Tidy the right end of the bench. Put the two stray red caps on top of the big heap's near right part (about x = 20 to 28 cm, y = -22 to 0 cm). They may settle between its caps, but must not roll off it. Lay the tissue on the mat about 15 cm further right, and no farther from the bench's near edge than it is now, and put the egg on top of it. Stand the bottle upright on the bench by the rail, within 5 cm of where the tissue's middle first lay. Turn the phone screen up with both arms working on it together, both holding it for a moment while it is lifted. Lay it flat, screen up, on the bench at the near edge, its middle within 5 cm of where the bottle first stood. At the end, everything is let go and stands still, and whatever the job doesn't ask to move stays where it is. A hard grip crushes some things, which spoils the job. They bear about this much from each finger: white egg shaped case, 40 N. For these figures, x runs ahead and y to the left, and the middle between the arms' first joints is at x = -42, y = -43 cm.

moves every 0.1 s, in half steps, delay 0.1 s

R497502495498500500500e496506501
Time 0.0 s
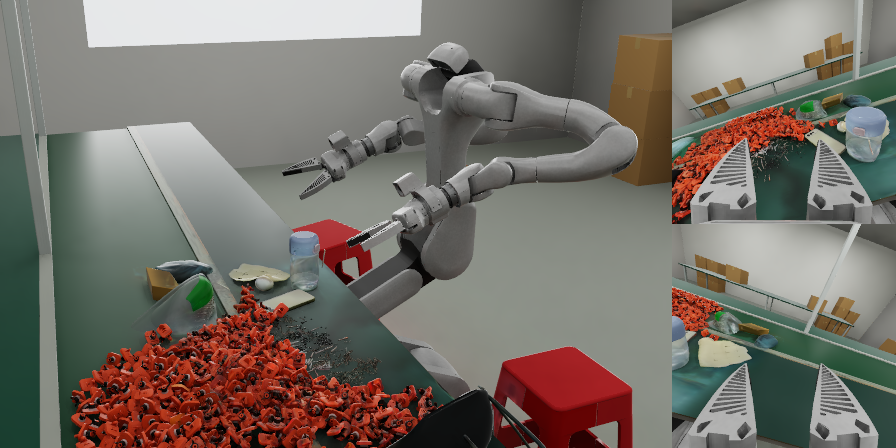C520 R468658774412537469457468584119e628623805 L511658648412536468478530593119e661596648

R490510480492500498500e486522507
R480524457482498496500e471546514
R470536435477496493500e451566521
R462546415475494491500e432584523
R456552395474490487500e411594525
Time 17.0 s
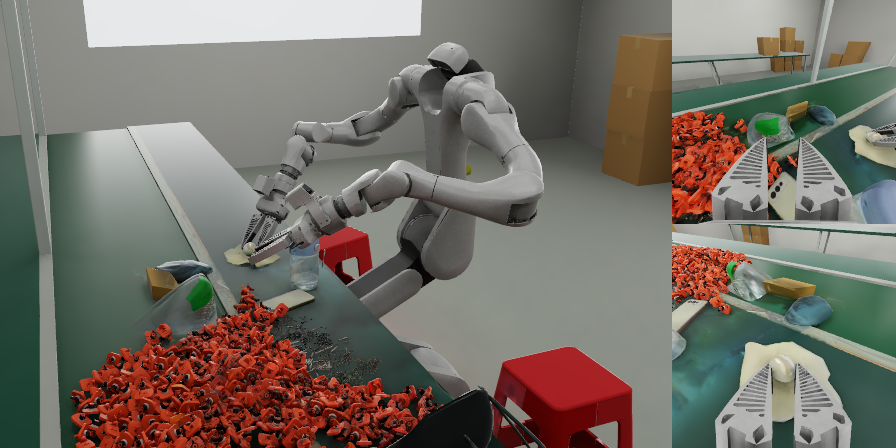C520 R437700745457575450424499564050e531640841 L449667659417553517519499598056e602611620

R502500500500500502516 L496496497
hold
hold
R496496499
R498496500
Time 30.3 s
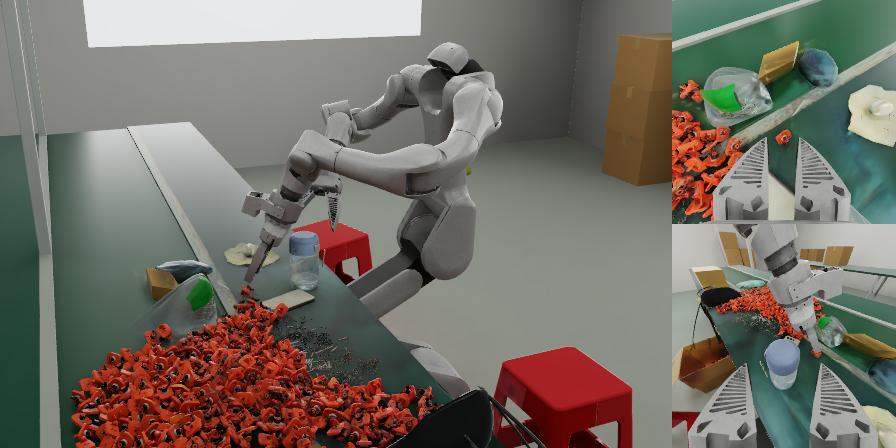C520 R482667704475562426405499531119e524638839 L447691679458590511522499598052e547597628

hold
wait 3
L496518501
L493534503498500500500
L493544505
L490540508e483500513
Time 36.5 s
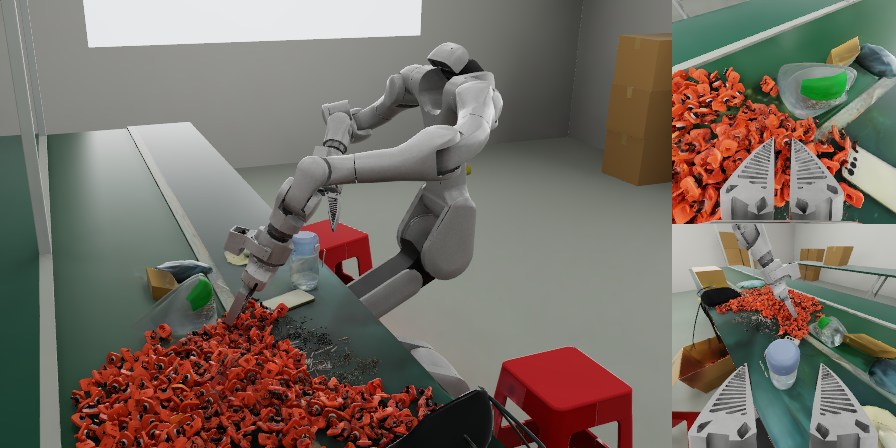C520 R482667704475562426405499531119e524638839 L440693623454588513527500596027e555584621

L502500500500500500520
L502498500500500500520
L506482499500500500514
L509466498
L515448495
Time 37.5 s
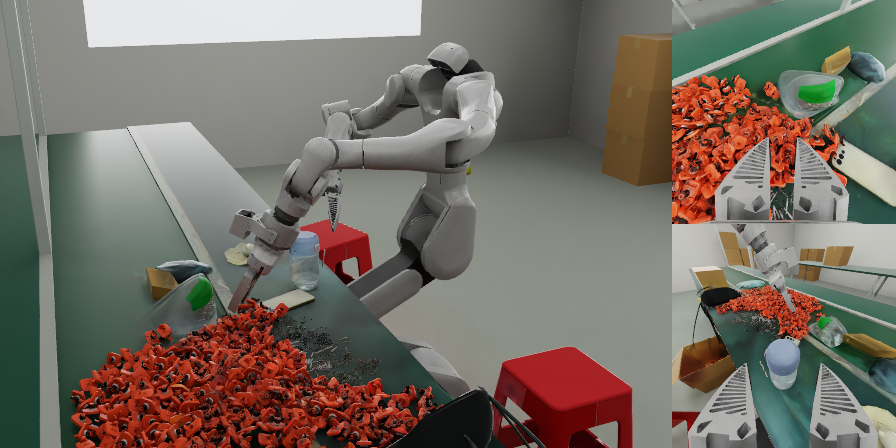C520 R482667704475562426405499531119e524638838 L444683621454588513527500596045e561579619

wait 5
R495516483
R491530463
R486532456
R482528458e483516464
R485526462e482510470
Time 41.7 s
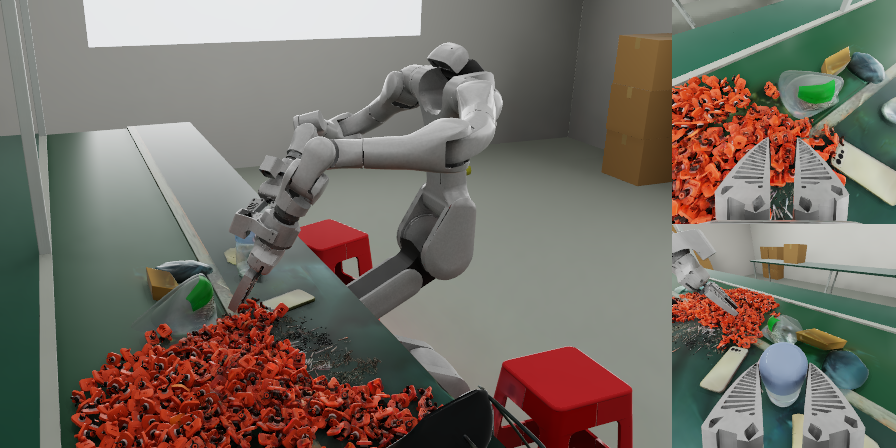C520 R442675707454562437418498557083e516639830 L444683621454588513527500596045e561579619

R500514500498500500537
R500508502500500500537
R497504504500500500523
R497504504
R498504502
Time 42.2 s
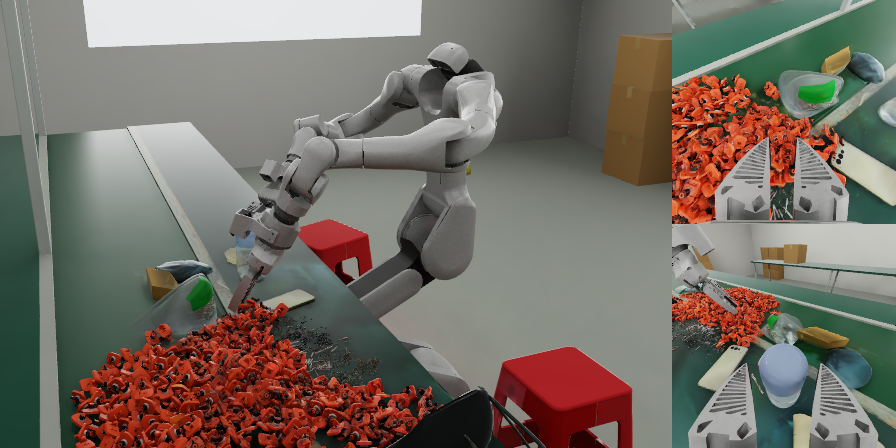C520 R442676707454562436418499557119e517640830 L444683621454588513527500596045e561579619

hold
hold
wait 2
R512484519
R525466536
R537444561
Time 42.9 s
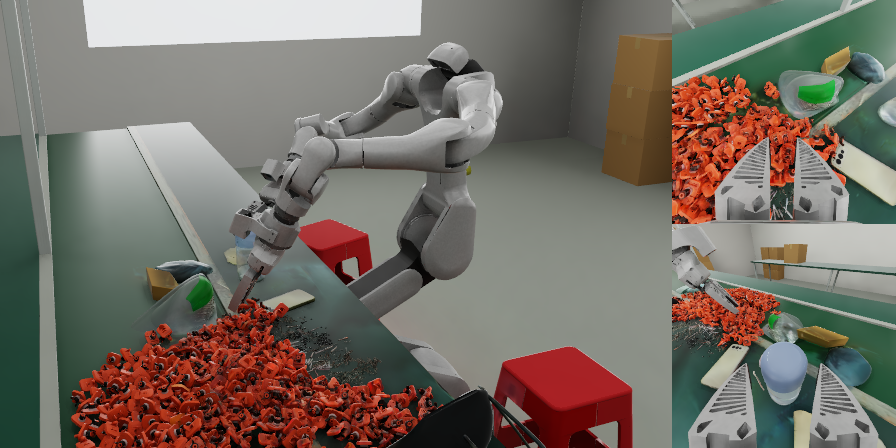C520 R444673710454562436418499557119e518637834 L444683621454588513527500596045e561579619

R550436574
R568452548
R582476519
R583500464500498500494
R576518426498496502494
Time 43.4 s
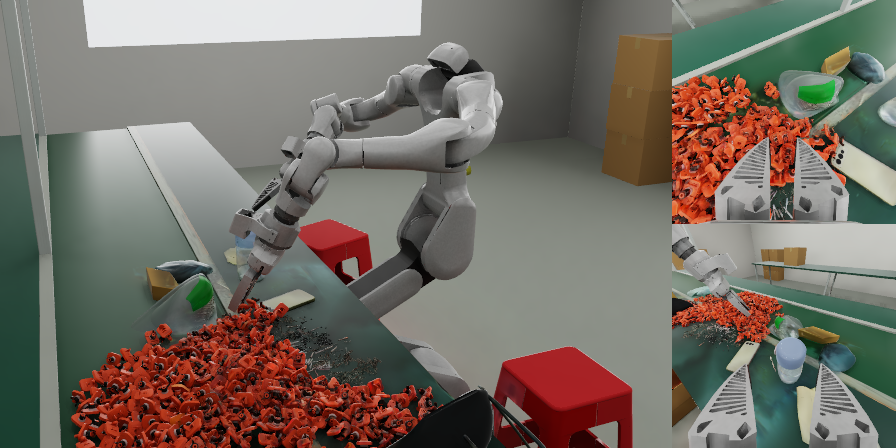C520 R460665717454563437418499558116e523634841 L444683621454588513527500596045e561579619

R576514399495494503488
R570510398497496505490e505582397
R572512396495496505494
R574514395495496503500
R555536401498504502500
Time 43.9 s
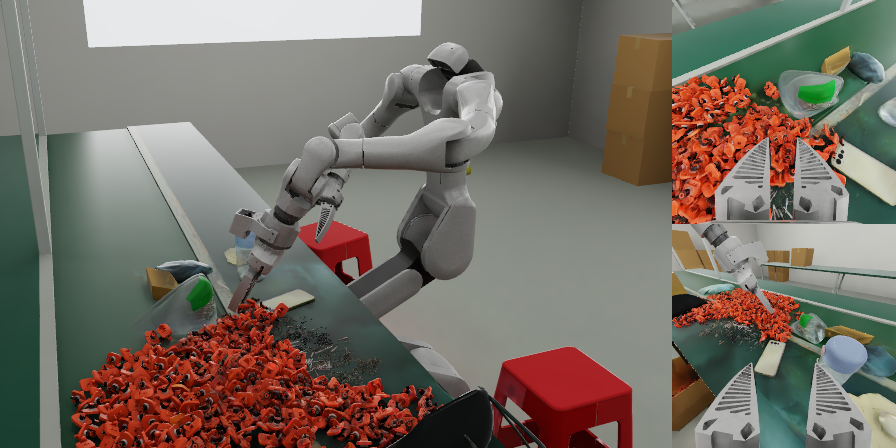C520 R480673693455561434417499555102e527650821 L444683621454588513527500596045e561579619

R532552402498510502500
R504574421498518498500
R481588441501526496500e584536417
R473570462500524498500e577526432
R494558468499516494500
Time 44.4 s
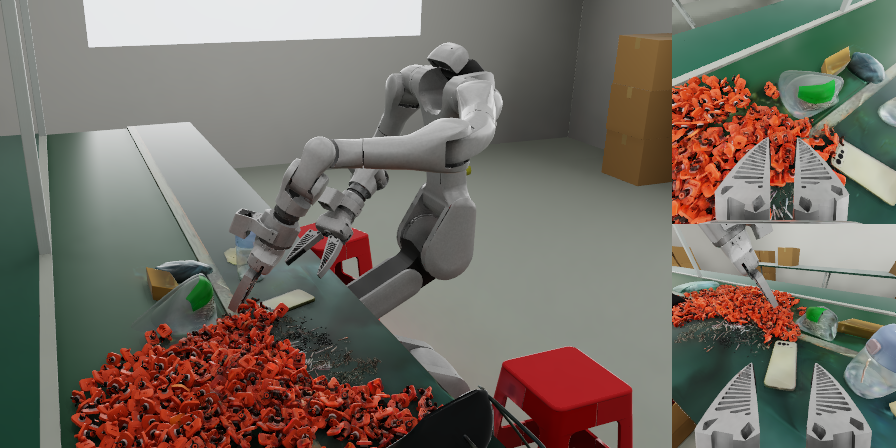C520 R478690677444560443427497568102e541660802 L444683621454588513527500596045e561579619

R497530483499508496500
R499508494e515502489
Re511502494
hold
R496498501
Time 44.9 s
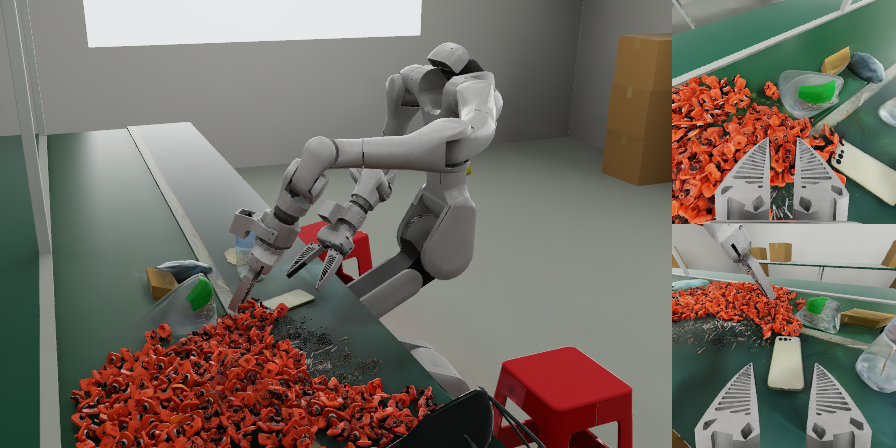C520 R479694674443561444429499571102e547662797 L444683621454588513527500596045e561579619

R495498503
R496498501
hold
hold
hold
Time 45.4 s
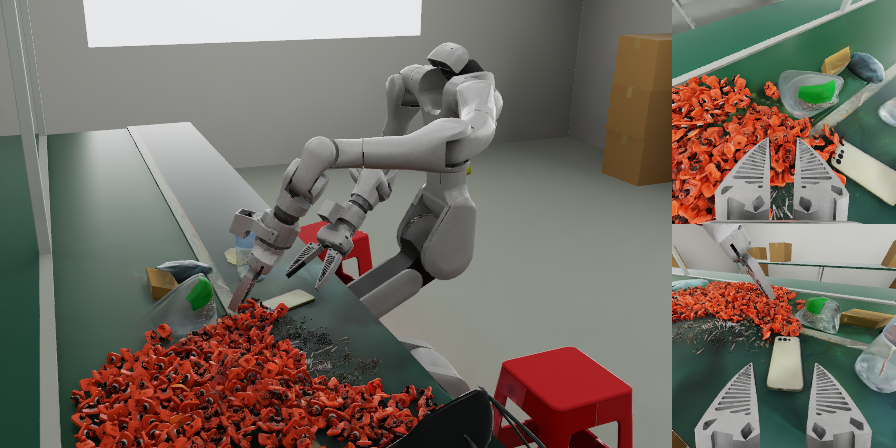C520 R478693675443561445429499571102e547662795 L444683622454588513527500596045e561579619

R484514489500504500500
R469528480500508500500
R472528476500508500500e526502462
R482524478498506500500e536502464
R495532485
R497532487
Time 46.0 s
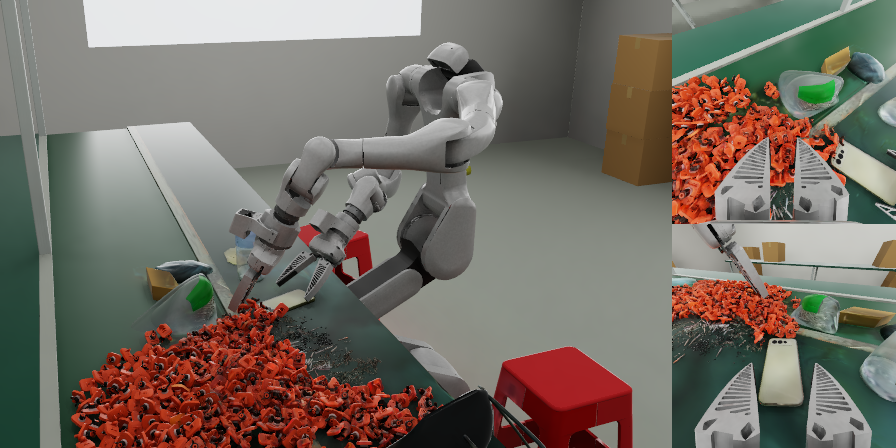C520 R472700671440561448433498574102e550662790 L444683622454588513527500596045e561579619

R495516493500500500494
R501502494500500502494e516500491
R503498495500500502488e518500493
R509506498500500498488
R504504501500500498488
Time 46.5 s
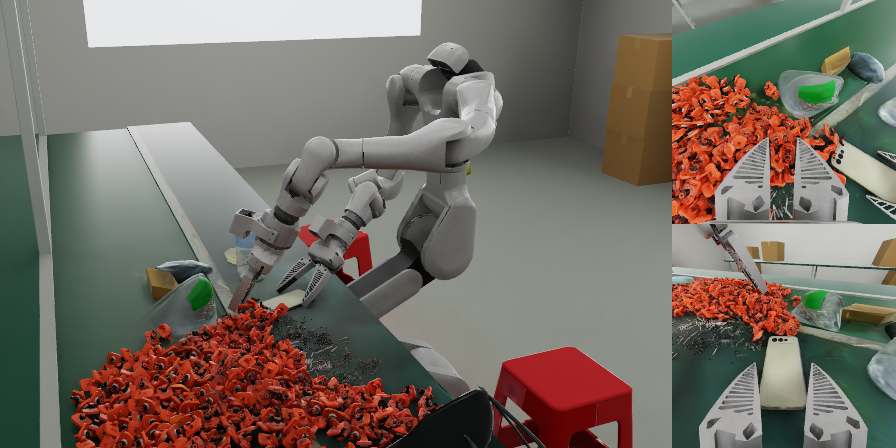C520 R471702670439560448434498575083e552662789 L444683622454588513527500596045e561579619

R502502500500500498488
R500502502500500500488
R500500500500500500488
R500500500500500500494
R500500500500500500494
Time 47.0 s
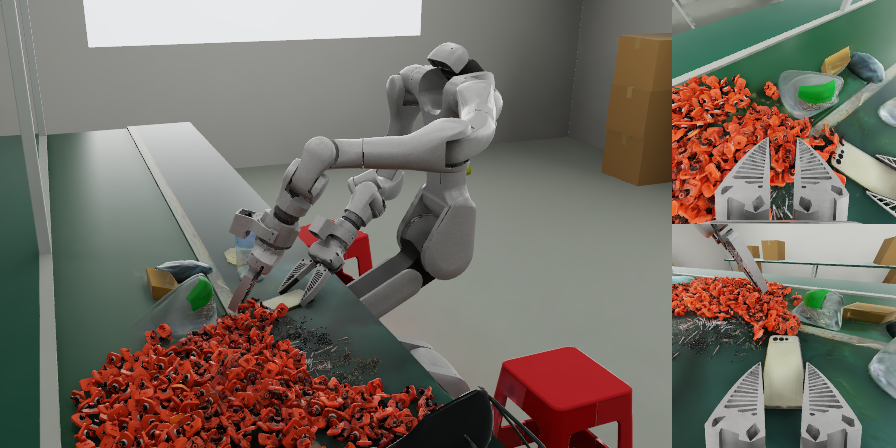C520 R472702670440561448433498575073e553662789 L444683622454588513527500596045e561579619

R500500500500500500494
R500500500500500500504
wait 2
R514496513
R526492524
R524464521 L508496512512496500540
R518440514e548498477 L516490524522492502540
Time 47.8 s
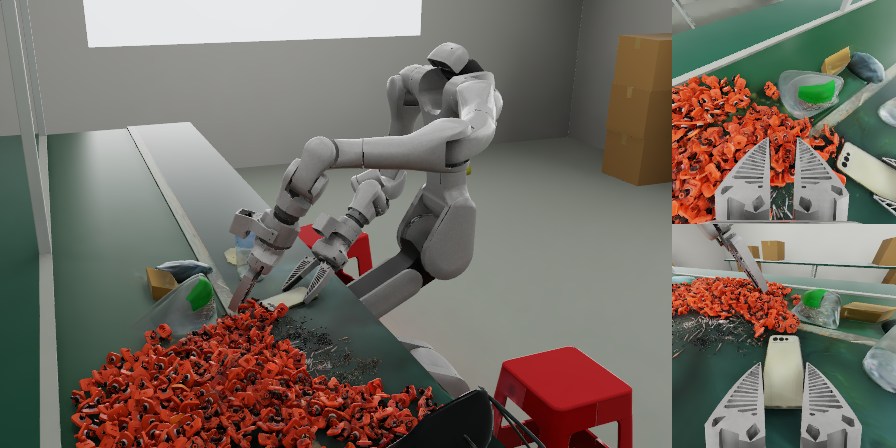C520 R475700673440561448434498575073e556662791 L444682623454587515526497596062e562579618

R508426510480504490500e562498486 L528484534536486503540
R514432509462506476500 L534480544544484505523
R508448512455510472500 L538480544548482504513
R502458513452512474500 L538482544548482504500
R499470514452510474500 L538482544548482504500
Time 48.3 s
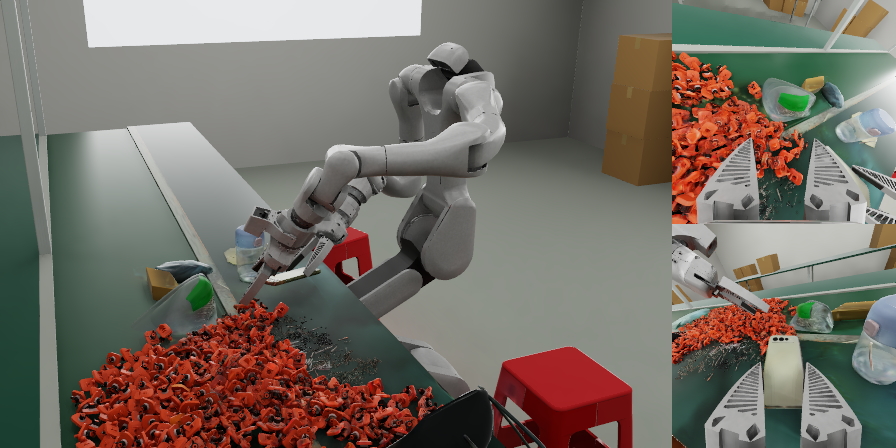C520 R475685676446554435441530575073e568662793 L452675635447575541514461591103e572581615

R497474516452510474500 L540482543550482504500
R497476516453512472500e559488522 L540482543550482504500
R497476514453512472500e561486512 L540482543548480504500
R497478514453512472500 L538484544548480504500e553526499
R495478515453512472500 L538490544548482504500e547528501
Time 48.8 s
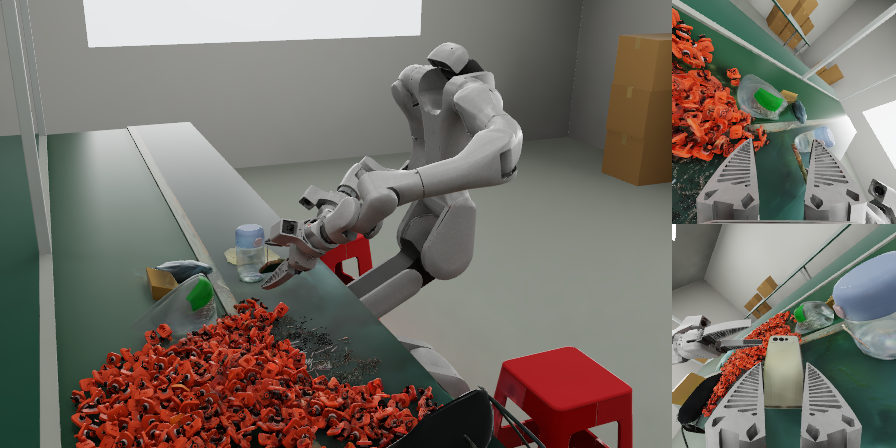C520 R474680680450536421459570558073e580660799 L459666648436548560505425566103e584585614

R493478515453512472500 L545514552551482500500
R491476514453512472500 L540512553549482500500
R491476516453512472500 L532512553549482502500
R488476518452514474500 L527516557550482504500
R488478518454514474500 L526522554546484503500
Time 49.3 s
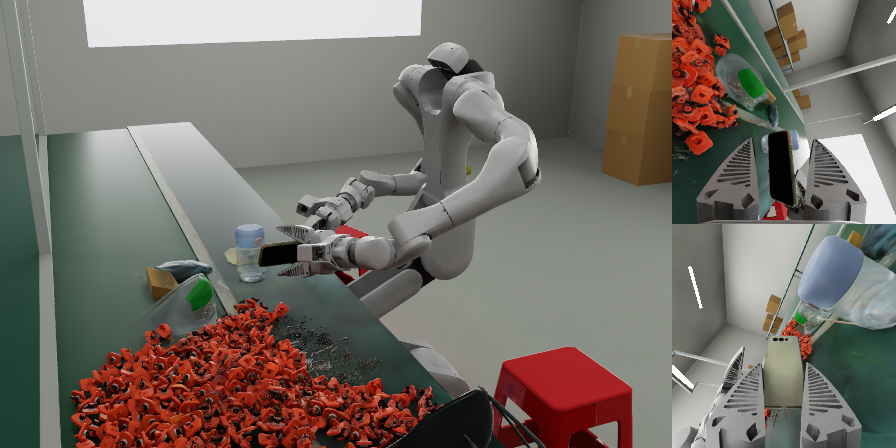C520 R473674682448514415483595526073e589657797 L467666662425517564500403526103e591593615

R488480518458512475500 L522522553542484502500
R489484514467508481500 L516516544535488501500
R490488510476506487500 L513516535526492501500
R493490507487504493500 L505508517512494500500e509528506
R495492503494502499500 L503508505e511514504
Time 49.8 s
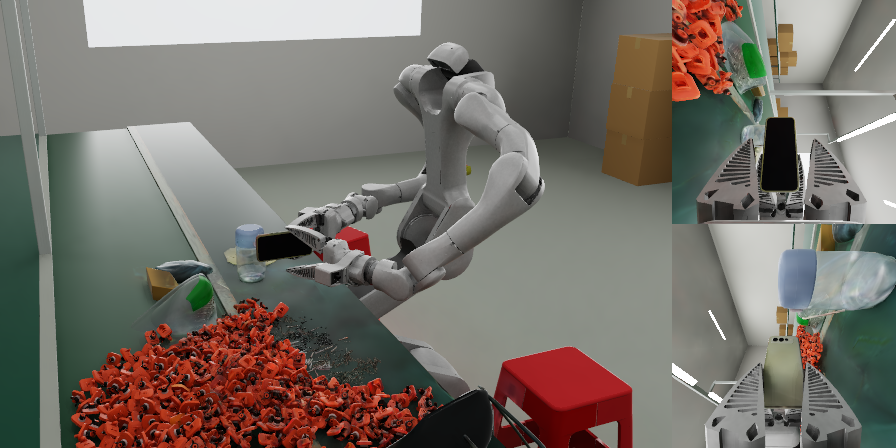C520 R472672685445501417499600502073e593655794 L470667671420498559502400500103e591601616

R496494501 L508516502
R496494501 L504512501
R495492503 L500504498
R495492503 L500504498
R495494503
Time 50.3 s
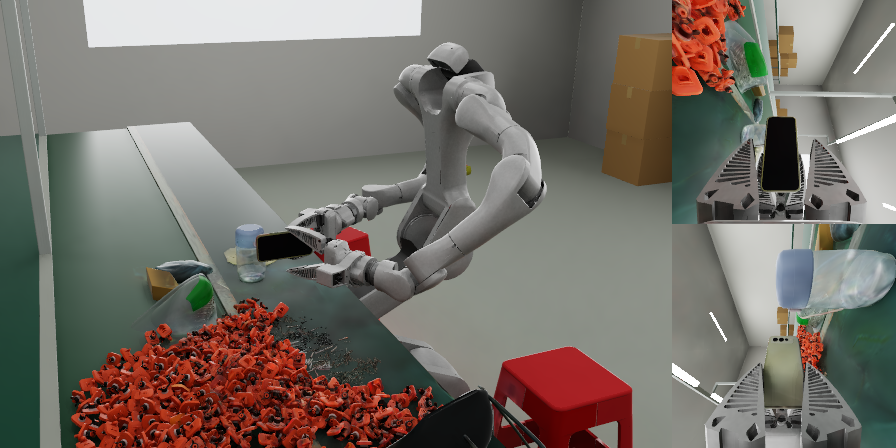C520 R472672685445501417499600501073e593655794 L471669672419499559501400499103e592603616

R496496501
R498496502
hold
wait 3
L485500511
L469500522500502500500
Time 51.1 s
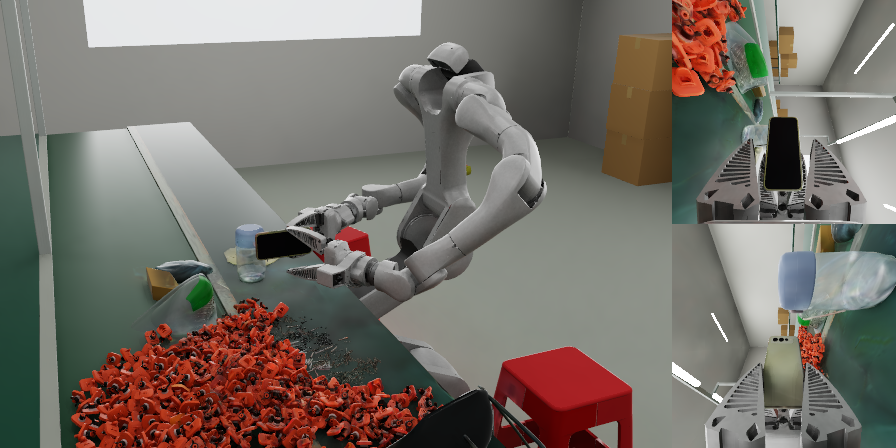C520 R472671685444500417499600501073e593655794 L470670672419500559500400500103e592603617

L464494527
L467490524
L471492523
L470492518
L482494511500502502494
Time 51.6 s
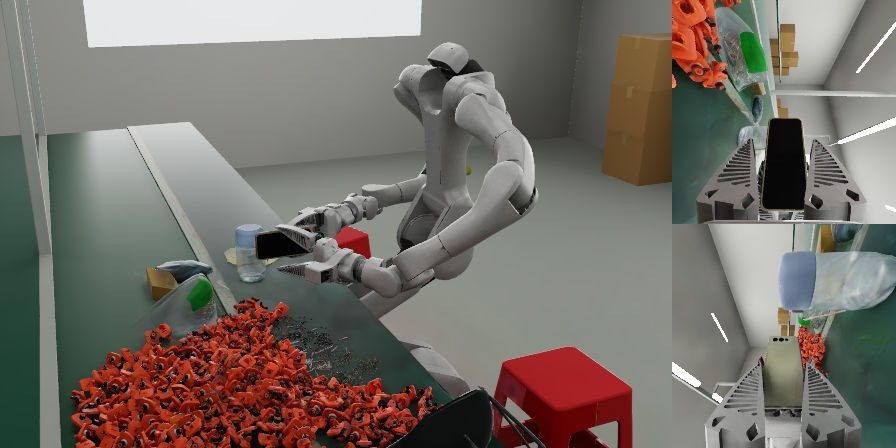C520 R472671685444500417499600501073e593655794 L463670678420500560500400500103e589606617

L491494502500500502494
L498496502500500500488
L500496502500502500488
L498496500500500500488
L500496502502502502488
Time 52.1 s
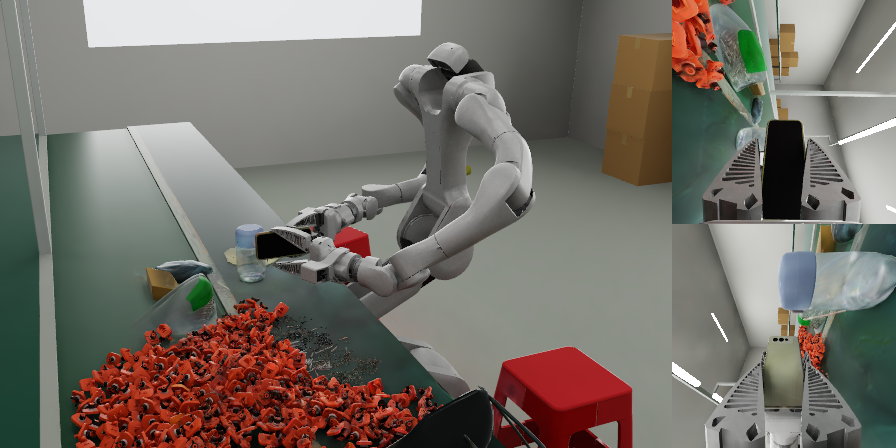C520 R472671685444500417499600501073e593655794 L462669678420500560500400500082e588607617

L500496502500500502488
L500500502500500500488
L502500502500500500488
L502502502500502500494
L502500500500502500494
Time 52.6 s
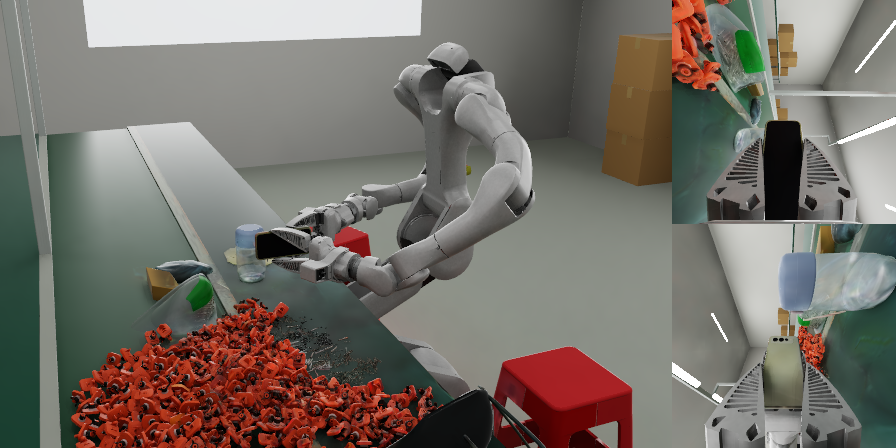C520 R472671685444500417499600501073e593655794 L461669678420499560501400500072e588607617

L502500502500500500494
L502500502500500500504
hold
hold
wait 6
R500502498500500500532
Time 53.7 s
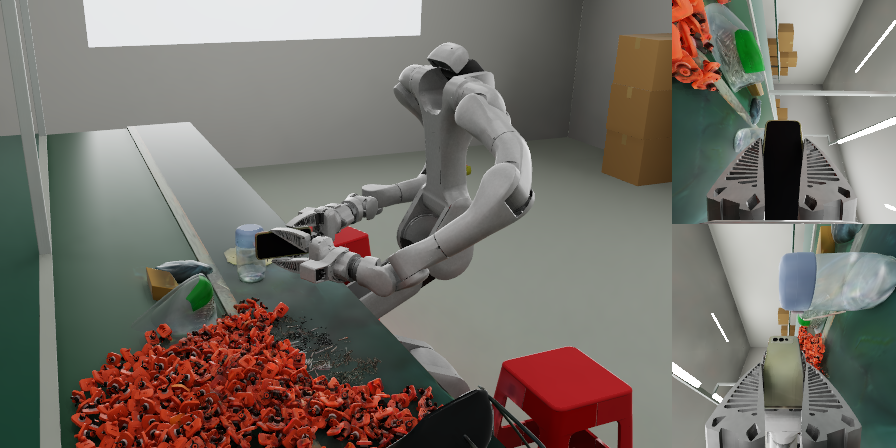C520 R472671685444500417499600501073e593655794 L461668678420499560501400500072e588607617

R500502498500500500532
R500502498500500498519
hold
hold
hold
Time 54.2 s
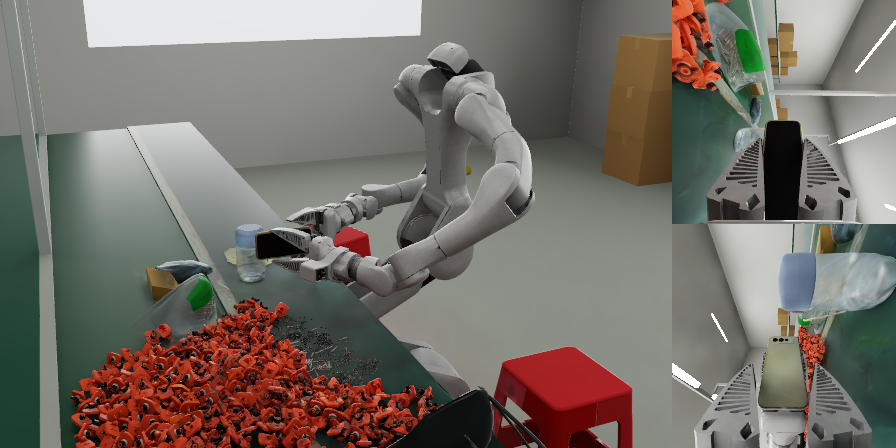C520 R472671685444500417499600501103e594654795 L462669678420499560501400500072e588607617

hold
R516502522
R532502543
R552504576
R565504593
R560498606 L503506505488504500500
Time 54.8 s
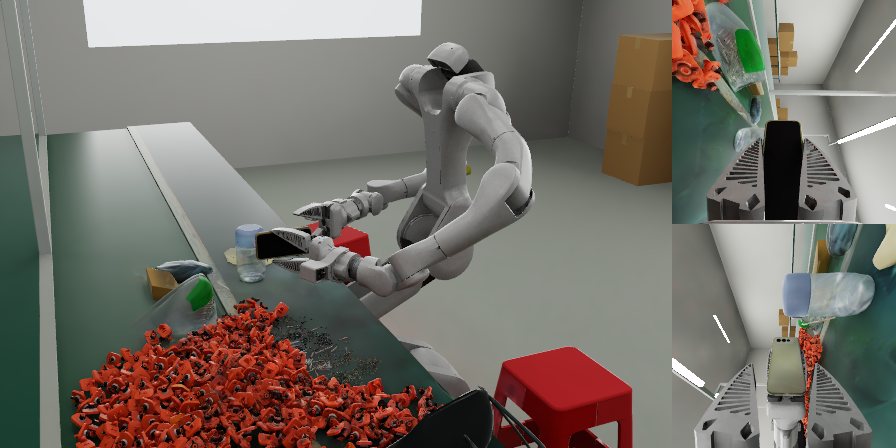C520 R478669698443499418499600500103e600650803 L462669678420499560501400500072e588606617

R551490610 L508512510475510501500
R538480606 L507514507458514504500
R531478598 L507516507450516506500
R524484574 L507514507445518507500
R520490553 L506514509443518507500
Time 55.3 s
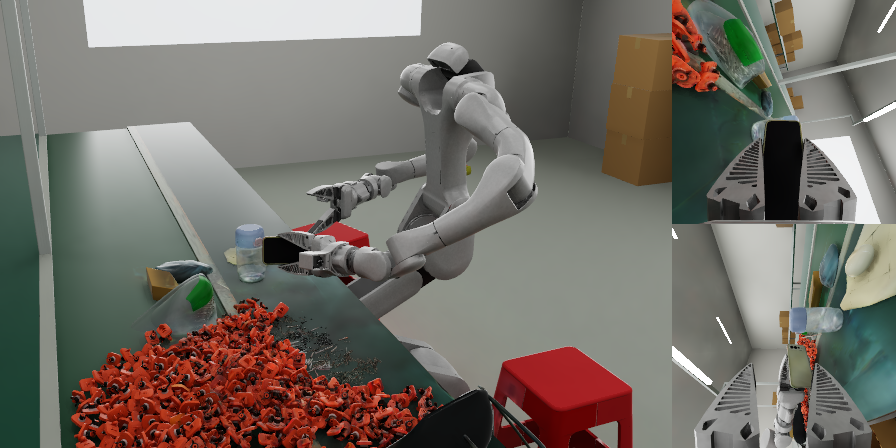C520 R485664724443500418499600501103e609642818 L466676684429521567504406534072e590600616

R515496526 L506512509443518507500e517470497
R511500506 L506512511445520507500e515478499
R506500499 L524532521447520501500
R504500499 L524530523447520501500
R504502499 L512516519446520505500
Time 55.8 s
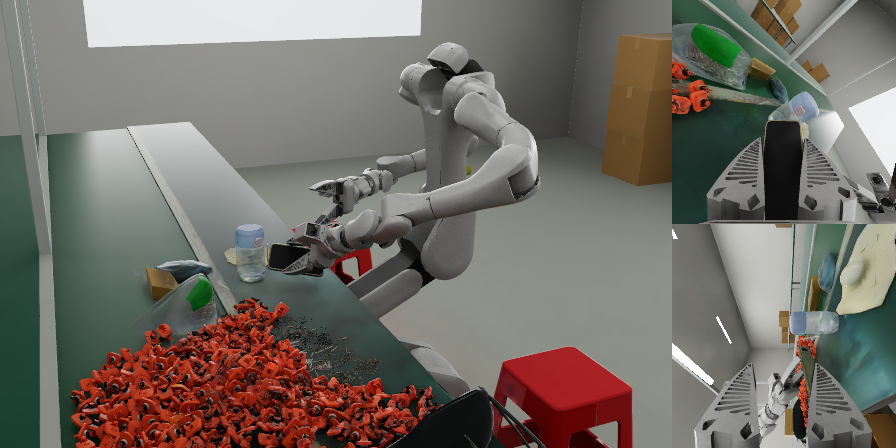C520 R486663728443500418499600501103e610639822 L470682688439551561517434573072e591594615

R504502499 L511516518446522505500
L510514520446522505500
L510514520446522505500
L510516522446522505500e462542507
L509522524448522506500e449558512
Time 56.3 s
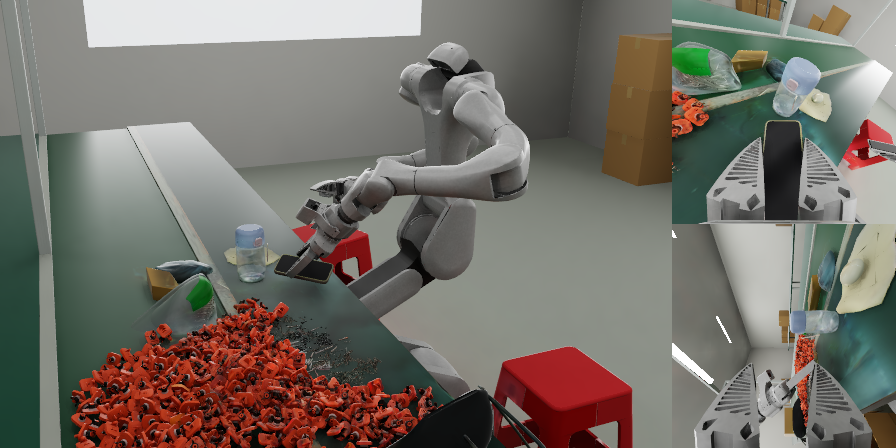C520 R486664727444500417499600501103e610639822 L473688691446575539534478591072e586596615

L518546530459518502500
L513550527469514502500
L497542516483508503500
L494544511
L496528501
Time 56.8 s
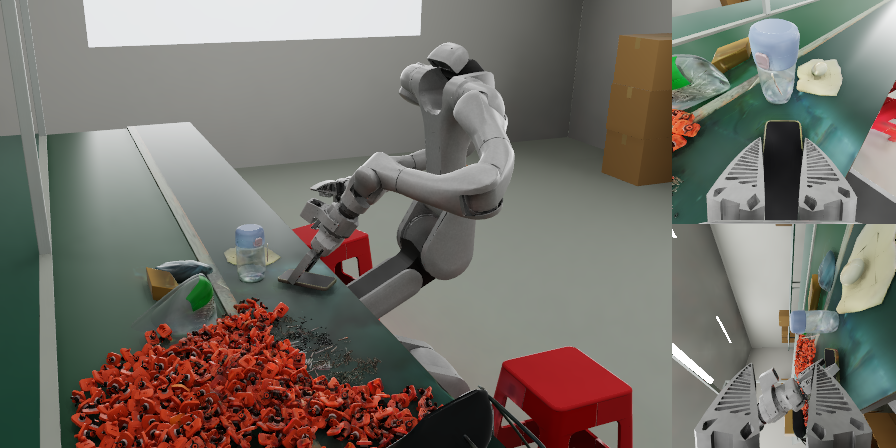C520 R486663727444500417499600501103e610639822 L476701695449582525544500590072e577606618

L500510502
L494498501
L494496499
L494496499
L494498499
L496498499
L496498497
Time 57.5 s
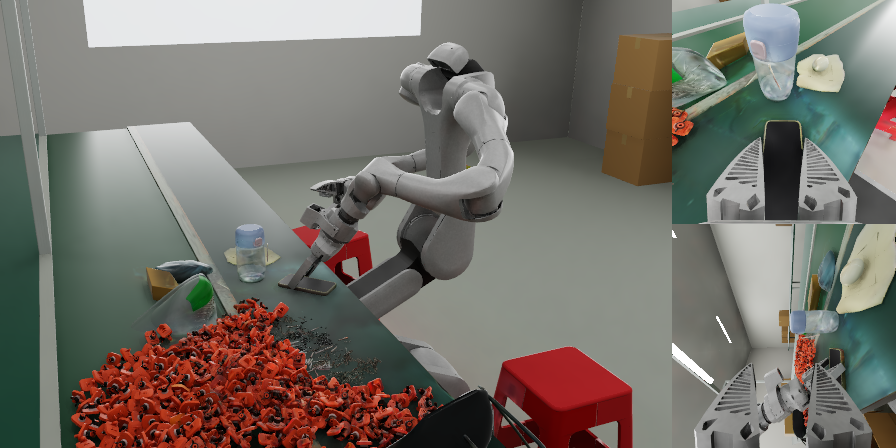C520 R486664727444500417499600501103e610639822 L476702696449582526544499590072e577608619

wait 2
L498502500
L498506500
L500510500
L504512503
L500500500
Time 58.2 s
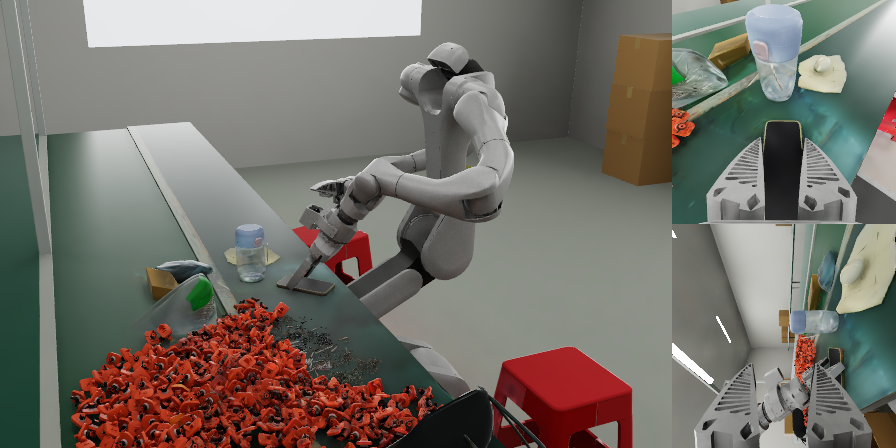C520 R486664727444500417499600501103e610639822 L475702695448582525544500590072e577608619

L500500500
hold
hold
L504500501500500500529
L504500501500500500529
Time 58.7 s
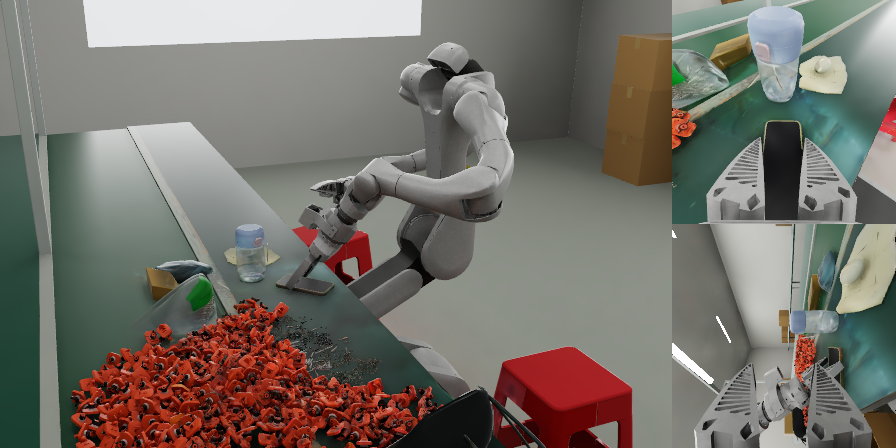C520 R486664727444500417499600501103e610639822 L475702695448581525543499590081e577608619

L502500500500500500519
hold
hold
hold
L504480499
L506458499
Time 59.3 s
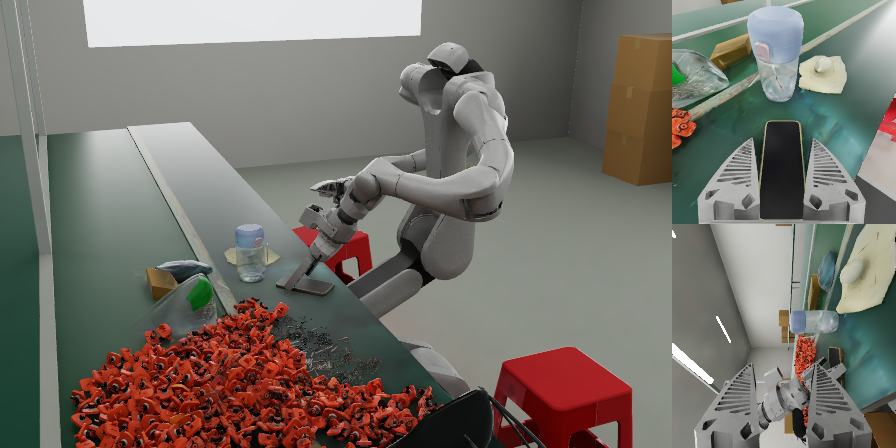C520 R486664727444500417499600501103e610639822 L475701695448581526543499590099e577606618

L510438492
L515428487
L513438484
L511452486
L506476491
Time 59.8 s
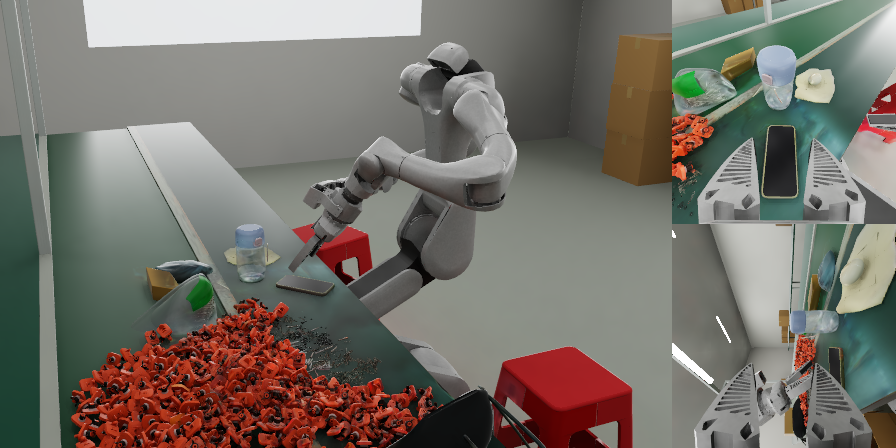C520 R486664727444500417499600501103e610639822 L479686694448581526543498590099e580600616

L500492492
L501500496
hold
hold
hold
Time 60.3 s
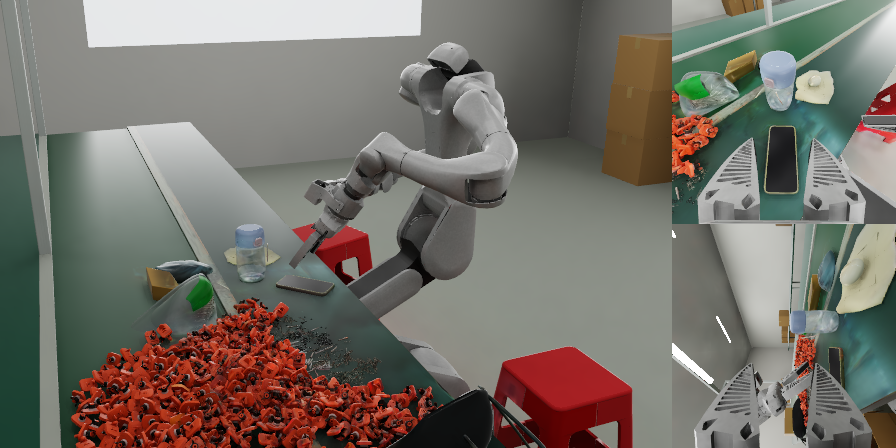C520 R486664727444500417499600501103e610639822 L479685693448581526543499590099e580598616

hold
hold
hold
hold
hold
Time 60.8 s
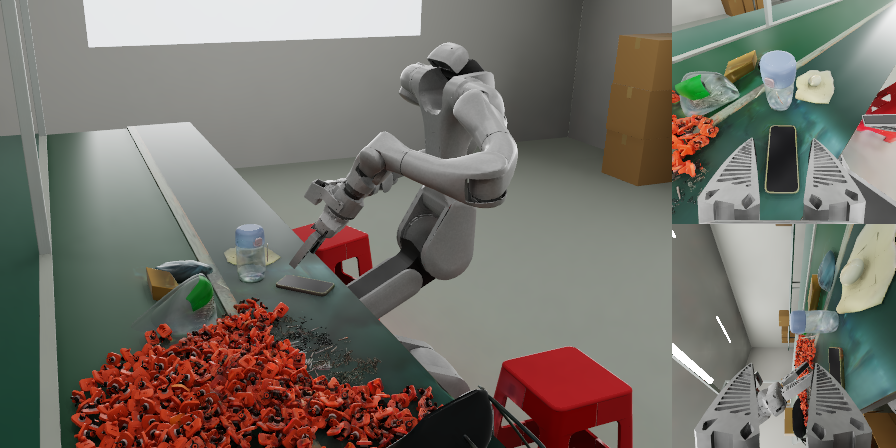C520 R486664727444500417499600501103e610639822 L479685693448581526543499590099e580598616

hold
hold
hold
hold
